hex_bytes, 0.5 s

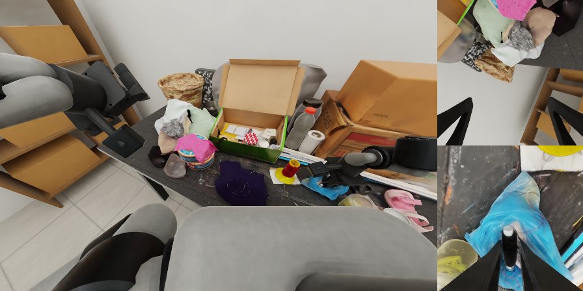R 400 425 218, 0 100 0, 1 0 100, 22. L -206 138 262, 0 61 79, -82 45 -35, 89. Base. Camera 463, -1 71 70, 100 1 0

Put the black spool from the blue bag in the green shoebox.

8087E989481B813803BEF8008008008008008000288008007FA
